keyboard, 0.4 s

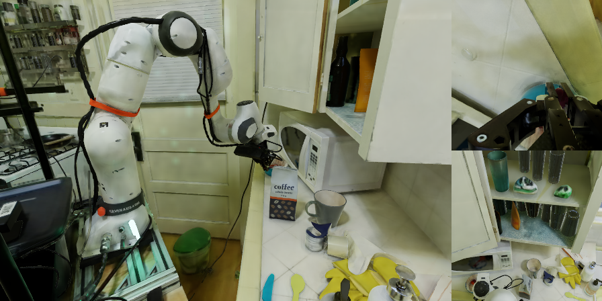R 173 467 934, 31 93 20, -73 10 67, 11. Camera 529, -1 37 93, 100 4 0

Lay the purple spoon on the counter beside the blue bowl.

> a5 r33 s5 x11
